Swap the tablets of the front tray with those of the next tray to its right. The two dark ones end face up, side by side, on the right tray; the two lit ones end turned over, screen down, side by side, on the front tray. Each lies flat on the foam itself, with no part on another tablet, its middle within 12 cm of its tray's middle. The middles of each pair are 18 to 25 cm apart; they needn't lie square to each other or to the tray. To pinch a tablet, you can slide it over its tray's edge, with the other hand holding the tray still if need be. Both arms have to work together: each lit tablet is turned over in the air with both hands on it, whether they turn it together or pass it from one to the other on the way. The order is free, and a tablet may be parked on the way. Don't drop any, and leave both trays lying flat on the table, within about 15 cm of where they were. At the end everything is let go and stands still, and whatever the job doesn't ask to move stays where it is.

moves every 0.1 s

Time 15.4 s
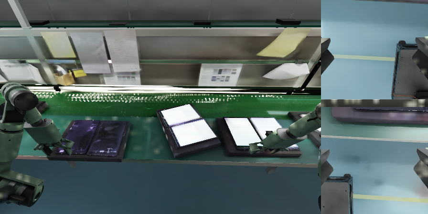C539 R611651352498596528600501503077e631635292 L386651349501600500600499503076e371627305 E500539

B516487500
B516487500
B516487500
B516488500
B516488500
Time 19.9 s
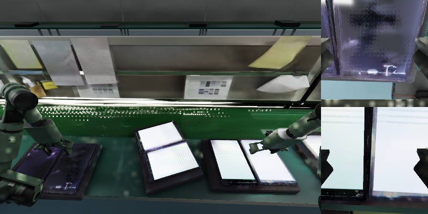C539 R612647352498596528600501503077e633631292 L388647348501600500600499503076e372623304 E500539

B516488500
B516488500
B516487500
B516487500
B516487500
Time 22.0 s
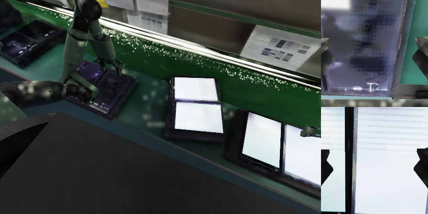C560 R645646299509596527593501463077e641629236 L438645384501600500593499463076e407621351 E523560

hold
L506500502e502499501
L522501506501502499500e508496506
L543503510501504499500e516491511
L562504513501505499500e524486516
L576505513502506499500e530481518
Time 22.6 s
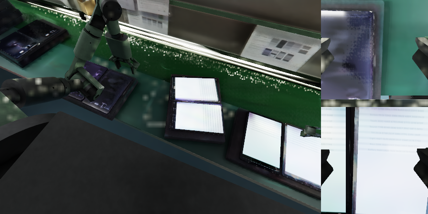C560 R645646299509596527593501463077e641629236 L459647389502600501591498458076e415616355 E523560

L584506511503506499500e535477520
L587508510504505499500e538473519
L585510510506503500500e540469518
L579511510507501501500e540466517
L570511514507499501500e539464514
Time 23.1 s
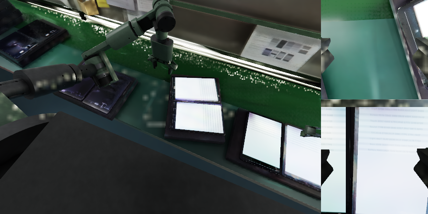C560 R645646299509596527593501463077e641629235 L500652394502600509588502453076e433602364 E523560

L560510519508497500500e536465511
L551506524510496499500e532467507
L540503527510496499500e528470505
L530499526509496499500e523474503
L521497522507496499500e517480501
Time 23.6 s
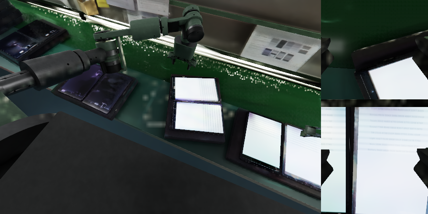C560 R645646299509596527593501463077e641629235 L527656407502596527592509462076e450585368 E523560

L512498514504498499500e510488500
L504499505e504496500
hold
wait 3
L506503499e504498499
L520510497502501498500e512494496
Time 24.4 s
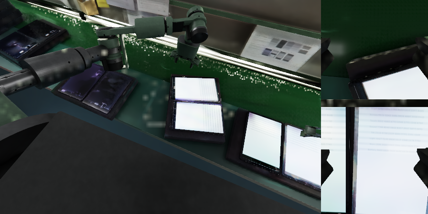C560 R645646299509596527593501463077e641629235 L531656409503596529593508463076e454582367 E523560

L535516497504502496500e519491493
L546520498506503495500e527487489
L550518503508503493500e530485486
L549512508508503492500e529485485
L545505512508502492500e527486484
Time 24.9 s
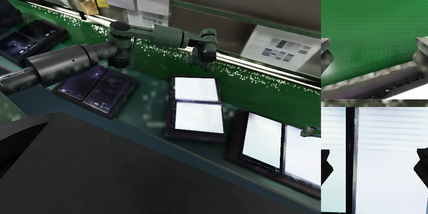C560 R645646299509596527593501463077e641629235 L555665411516590541592502460076e467576362 E523560

L536499513507501493500e521490487
L522498508505502496500e512494492
L508499503e504498498
hold
hold
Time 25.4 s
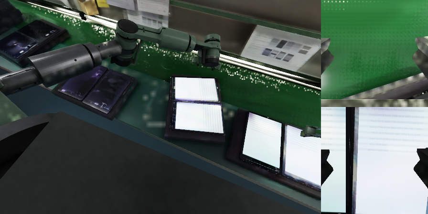C560 R645646299509596527593501463077e641629235 L563665414521587545591500458076e472573358 E523560

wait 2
L500506500
L501512500
L501514499500499499500
L501514499
L500514500
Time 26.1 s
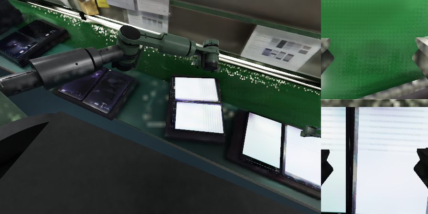C560 R645646299509596527593501463077e641629235 L564670414522586546591499459076e474576355 E523560

L500514500
L500515499
L501512498
L502505493
L502501488
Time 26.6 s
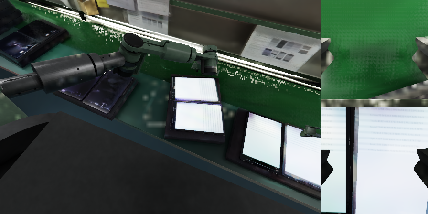C560 R645646299509596527593501463077e641629235 L565676412522586546591498460076e475580352 E523560

L502500487
L502500487
L502500487
L502501487e502494502
L502501488e502493501
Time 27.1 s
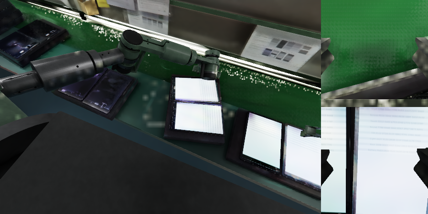C560 R645646299509596527593501463077e641629235 L565675407521586547592499462076e475578353 E523560

L503500488
L503501485
L503502483
L503502483
L500500500500500500500 B500500500
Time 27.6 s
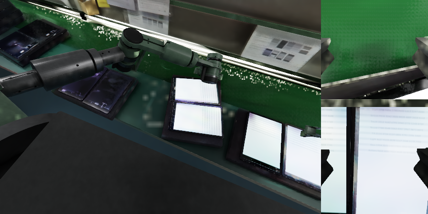C560 R645646299509596527593501463077e641629235 L566673403521585548592498462076e475577353 E523560

L500500500500500500500
L501505489
L500503498
L501502494
L502502488
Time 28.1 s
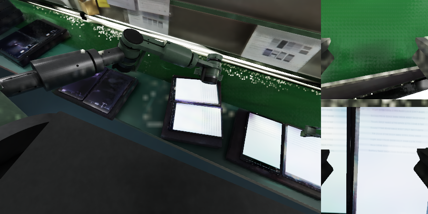C560 R645646299509596527593501463077e641629235 L566674402521585548593497463076e475577353 E523560

L502502485500502501500
L503502484499503501500
L503502484499503501500
L500500500500500500500
L500500500500500500500
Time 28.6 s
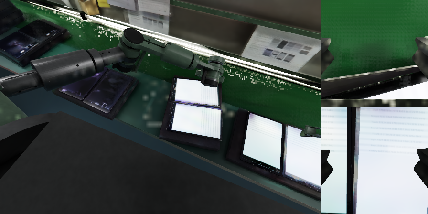C560 R645646299509596527593501463077e641629235 L567673399522585548593498462076e476577353 E523560

L501505489
L500501498
L500500499
L500500499
L501501499
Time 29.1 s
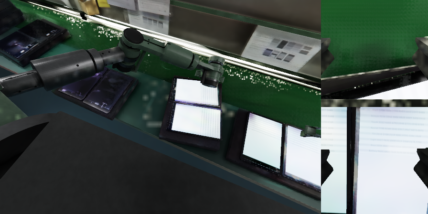C560 R645646299509596527593501463077e641629235 L567673399521585548593497463076e476577353 E523560

L501501500
hold
hold
hold
L501502493
L501503487500502501500
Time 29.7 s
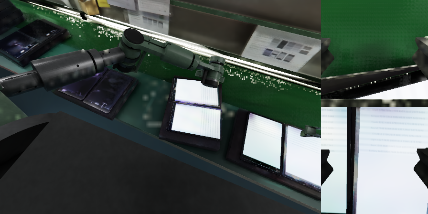C560 R645646299509596527593501463077e641629235 L568673398521585548593497463076e476577353 E523560

L502503485
L502503485499502501500
L502504487499503502500
L500500500500500500500
L500500500500500500500
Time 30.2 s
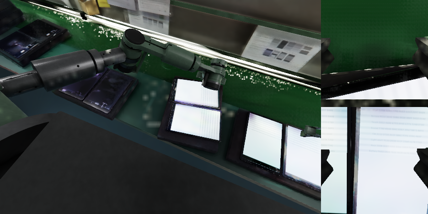C560 R645646299509596527593501463077e641629235 L569672395522585548593498463076e477577352 E523560

L501506489
L500501497
L500501498
L500501499
L500500500
L500500500
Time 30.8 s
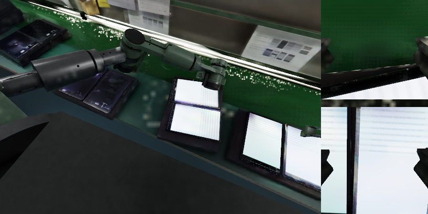C560 R645646299509596527593501463077e641629235 L568673395521585548593498463076e477576352 E523560

L500500500
L500500500
hold
hold
L497502504497500502500
L493504508495500503500
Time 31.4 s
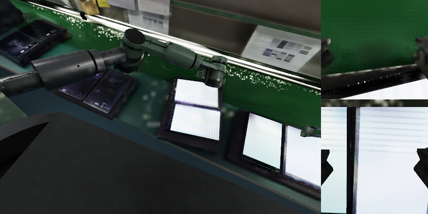C560 R645646299509596527593501463077e641629235 L568673396520587545592498461076e477576352 E523560

L491504509495499502500
L491504510495499502500
L495502505496499502500
L493502503496498502500
L489504503494499503500
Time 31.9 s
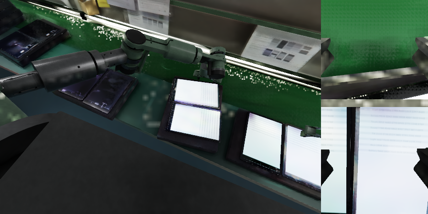C560 R645646299509596527593501463077e641629235 L564676397516591537593499462076e478576351 E523560

L488504504493499503500
L491502503496498502500
L496501497
L498500492
L496500492
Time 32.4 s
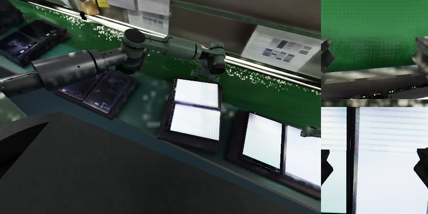C560 R645646299509596527593501463077e641629235 L560676398513594533594499465076e477576352 E523560

L496500492e495493510
L497500492e496493508
L497500491
L497501490
L496501490
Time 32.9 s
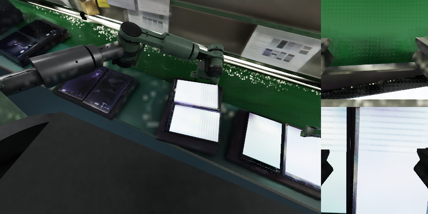C560 R645646299509596527593501463077e641629235 L559675394514593533594498466076e475573356 E523560

L496501490
L496502489
L500500500500500500500
L500500500500500500500 B500500500
L499504490
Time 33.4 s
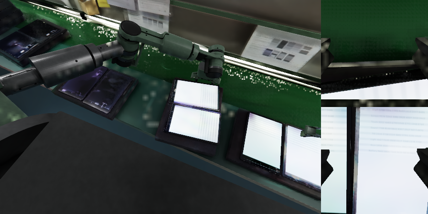C560 R645646299509596527593501463077e641629235 L560674392514593533594497467076e474573356 E523560

hold
hold
hold
hold
L501492502499498500500
L502484505498497501500
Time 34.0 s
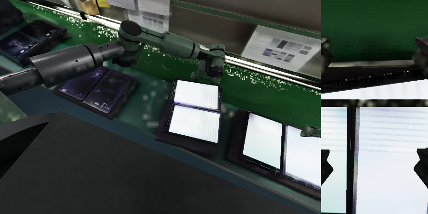C560 R645646299509596527593501463077e641629235 L560673393513594532595498468076e475572356 E523560

L497482504496496501500
L492482503495493501500
L487484504495493501500
L486485505495493501500
L491491504497496501500
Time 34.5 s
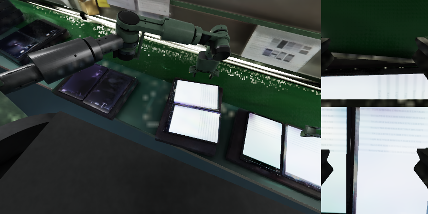C560 R645646299509596527593501463077e641629235 L555664395508596525598498479076e474567359 E523560

L498497501
hold
hold
L499505497e498503501
L497515490501501500500e495508502
L497517489e494509502
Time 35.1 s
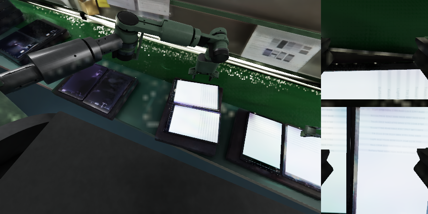C560 R645646299509596527593501463077e641629235 L554668391508597525598497478076e473568359 E523560

L498508495e497504501
hold
hold
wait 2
L499501500
L499502501
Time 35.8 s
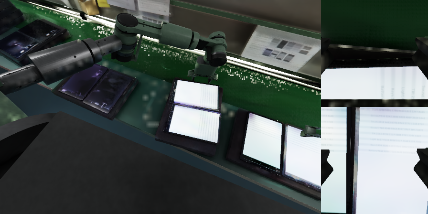C560 R645646299509596527593501463077e641629235 L554669391508597525598498478076e473569359 E523560

L499503501499501500500
L500503500
hold
L500502499
L500503499
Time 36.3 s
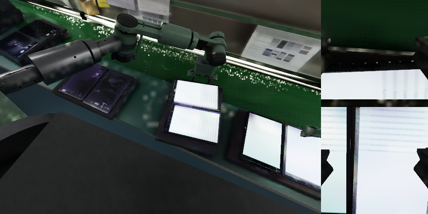C560 R645646299509596527593501463077e641629235 L554670391508597524597497477076e473569359 E523560

L500503499
L500502499
L500502500
L500503500
L500503499
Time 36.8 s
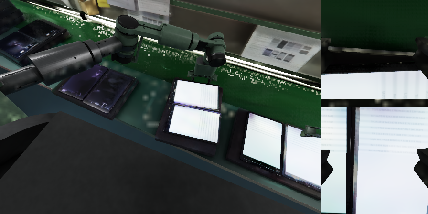C560 R645646299509596527593501463077e641629235 L554671391508597524597497477076e473570359 E523560

L500502499
L500502500
L500503500
L500503500
L500500500
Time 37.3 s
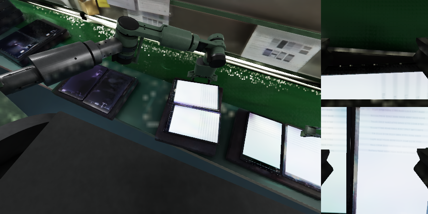C560 R645646299509596527593501463077e641629235 L554672391508597524597497477077e473571358 E523560

L500500500
hold
L500500499
L500499499
hold
L498499494
L496500488498501500500
L495500487
L495500487498501501500
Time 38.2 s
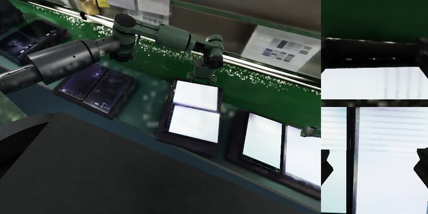C560 R645646299509596527593501463077e641629235 L552671388509597523597497476077e471570361 E523560

L495500487498502501500
L495500486498501501500
L496500489
L497501488498501501500
L496501486
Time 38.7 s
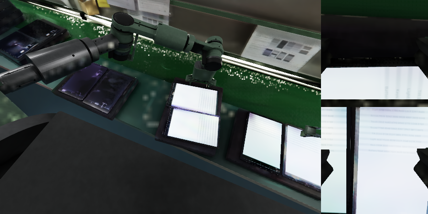C560 R645646299509596527593501463077e641629235 L550671382508598521597498475077e469570362 E523560

L495501485498502500500
L495501485497502501500
L495501487
L495501486498501501500
L496501488
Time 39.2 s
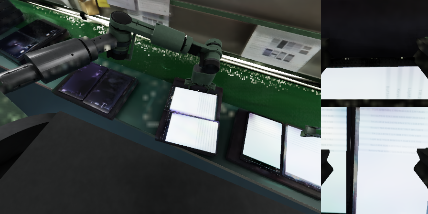C560 R645646299509596527593501463077e641629235 L548671375507598517596498473077e468570363 E523560

L497501492
L498501493498501500500
L497501491
L497500491
L497500491499501501500
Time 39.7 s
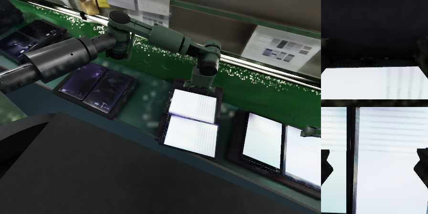C560 R645646299509596527593501463077e641629235 L547671372507598516596497472077e466570364 E523560

L497501492
L498501493498501500500
L498501493
L498501494
L498501494
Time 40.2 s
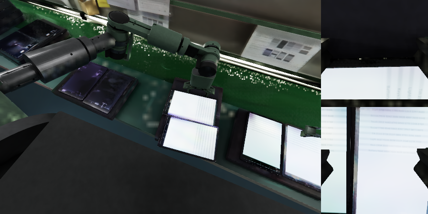C560 R645646299509596527593501463077e641629235 L547671369507599514596497471077e466570365 E523560

L498500494499501501500
L498500494
L498501494
L499501496
L499500496
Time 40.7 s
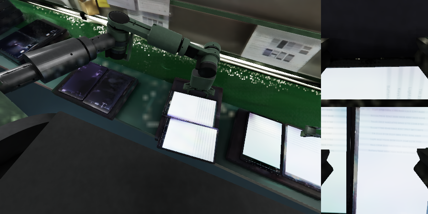C560 R645646299509596527593501463077e641629235 L546671367507599513596497471077e466570365 E523560

L499500496
L498501496499500500500
L498501496
L499501496
L499500496499501501500
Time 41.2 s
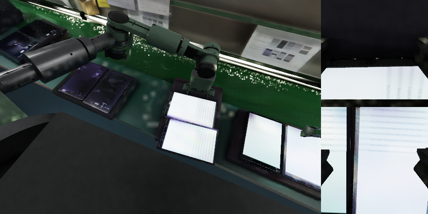C560 R645646299509596527593501463077e641629235 L546671366507599513595497470077e465570365 E523560

L499500495
L499501495
L498501496
L498500496
L499500497
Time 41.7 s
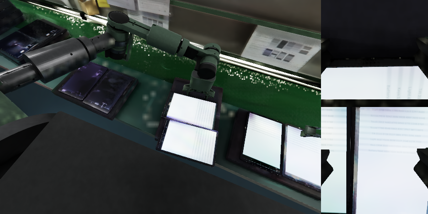C560 R645646299509596527593501463077e641629235 L545671365507599512595497470077e466570365 E523560

L500501498
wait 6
R500500500500500500460
R500501500500500500460
R500501500500500500460
R500500500500500500480
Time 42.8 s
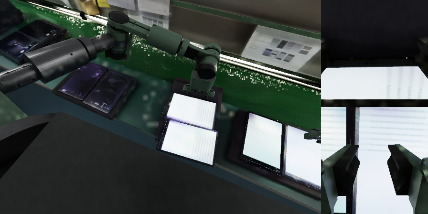C560 R645646299509596527593501463027e641629235 L545671365506599512595498470077e466570365 E523560

hold
R500500500500500500505
hold
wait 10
R499501502e501500499
R497501506502500500500e503500497
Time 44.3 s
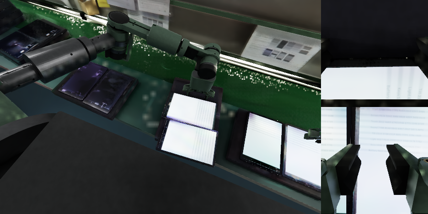C560 R645646300509596527593501463027e641629235 L545671365506599512595498470077e466570365 E523560

R494501511504499501500e506499493
R489503515505499502500e509498491
R484504518506499504500e512497488
R476506519506498506500e514496486
R468508517506498509500e516495484
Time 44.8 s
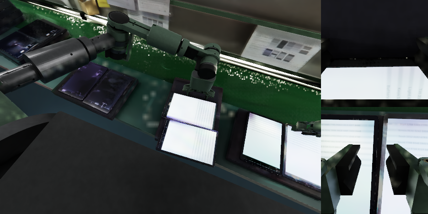C560 R637647308503593537593511465027e646628230 L545671365506599512595498470077e466570365 E523560

R460509514505499513500e518494481
R452511508503501516500e519492480
R445512501501502519500e520491478 L499500498
R442512492498504523500e521489476
R440510484494506526500e521488475
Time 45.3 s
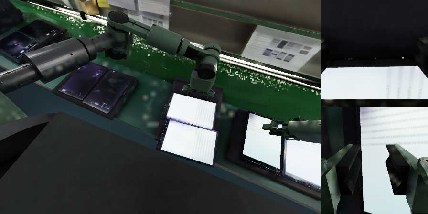C560 R607653310470586540579547460027e658623217 L545671365506599512595498470077e466570365 E523560

R440507478490509528500e520486476
R444503474487512529500e520485476
R451500472484514529500e520483475
R458496472481516529500e519482476
R466494475478518527500e517482478
